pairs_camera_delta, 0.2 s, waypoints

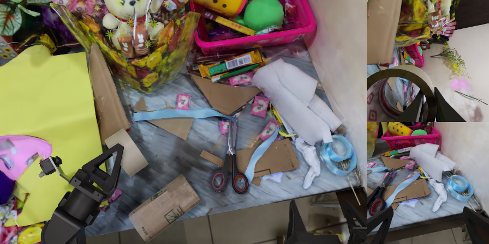R 258 161 518, 1 -75 66, 100 1 -1, 99. L -126 56 532, 52 -82 23, 10 -21 -97, 14. Camera 642, -1 -34 -94

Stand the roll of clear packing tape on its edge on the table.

R: position x=+2 y=-3 z=-1 | L: position x=+4 y=+20 z=+38 rotation rx=-2.7 ry=+0.7 rz=+0.3 grip=-14
